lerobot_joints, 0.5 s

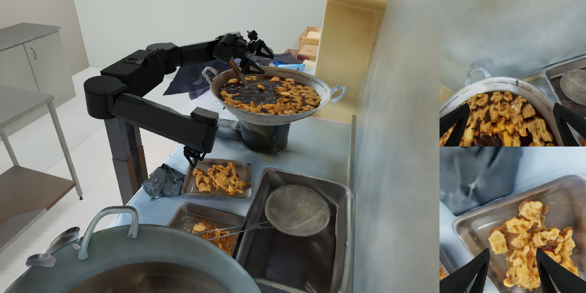R joints -83 6 114 -109 -42 58 51, 240 -9 100, -1 -4 -100, 15 99 -4, 56. L joints 91 -50 -77 130 38 58 -82, 458 202 481, 94 0 -35, -12 -94 -31, 99. Camera 698 -1001 924, -28 78 -56, 94 34 0
{"right_j1.pos": -83.5, "right_j2.pos": 5.6, "right_j3.pos": 114.5, "right_j4.pos": -109.0, "right_j5.pos": -41.7, "right_j6.pos": 58.5, "right_j7.pos": 51.5, "right_grip.pos": 56, "left_j1.pos": 91.1, "left_j2.pos": -49.6, "left_j3.pos": -76.8, "left_j4.pos": 130.2, "left_j5.pos": 37.8, "left_j6.pos": 57.7, "left_j7.pos": -82.5, "left_grip.pos": 99}

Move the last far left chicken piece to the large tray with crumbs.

{"right_j1.pos": -77.5, "right_j2.pos": 1.8, "right_j3.pos": 114.6, "right_j4.pos": -104.9, "right_j5.pos": -41.2, "right_j6.pos": 58.5, "right_j7.pos": 54.0, "right_grip.pos": 56, "left_j1.pos": 91.1, "left_j2.pos": -49.6, "left_j3.pos": -76.8, "left_j4.pos": 130.2, "left_j5.pos": 37.8, "left_j6.pos": 57.7, "left_j7.pos": -82.5, "left_grip.pos": 99}
